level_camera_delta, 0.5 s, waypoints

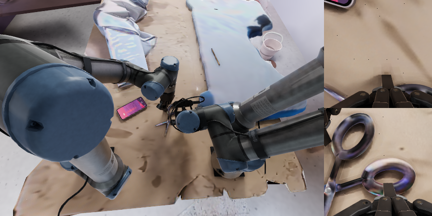R 101 736 298, 8 92 38, 99 -10 3, 0. L 8 745 375, -7 98 -17, 63 17 75, 0. Camera 762, -1 89 46, 100 1 0

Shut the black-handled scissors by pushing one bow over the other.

R500500500500500500501 L548499493481523500499
